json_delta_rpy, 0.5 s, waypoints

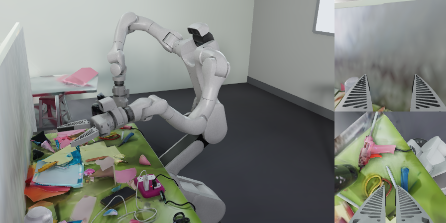R 223 -228 78, 3 4 -100, -72 70 0, 26. L 610 391 328, 98 19 -11, 20 -98 8, 119. Base. Camera 741 1530 821, -40 -85 -34, -91 42 0

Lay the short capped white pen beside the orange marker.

{"right": {"position": {"x": -23.7, "y": -26.0, "z": -27.6}, "rotation": {"roll": -1.9, "pitch": 2.3, "yaw": 22.8}, "grip": 0.23}, "left": {"rotation": {"roll": 0.1, "pitch": 0.0, "yaw": 0.1}}, "base": {"forward": -0.2, "left": -0.2, "turn_left": 0.0}}
